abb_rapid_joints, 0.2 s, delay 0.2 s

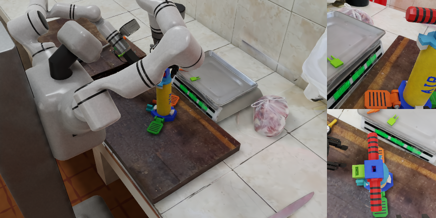R joints 93 49 -122 -95 -68 -96 225, 315 -97 327, 22 13 -97, 50 -87 0, 31. L joints -26 -61 121 97 62 43 -132, 367 108 155, 30 -72 -63, -87 -48 13, 49. Camera -221 -833 1010, 42 60 -68, 82 -58 0
T_ROB_R: MoveAbsJ [93.0,48.6,-122.0,-94.7,-67.8,-95.7,225.3], vmax, fine, tool0;
T_ROB_R: g_MoveTo 31.3;
T_ROB_L: MoveAbsJ [-26.2,-61.4,120.8,97.3,62.4,42.7,-132.5], vmax, fine, tool0;
T_ROB_L: g_MoveTo 48.6;

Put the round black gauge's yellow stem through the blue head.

T_ROB_R: g_MoveTo 31.8;
T_ROB_L: MoveAbsJ [-28.5,-47.6,131.2,109.7,76.5,29.5,-163.8], vmax, fine, tool0;
T_ROB_L: g_MoveTo 47.8;
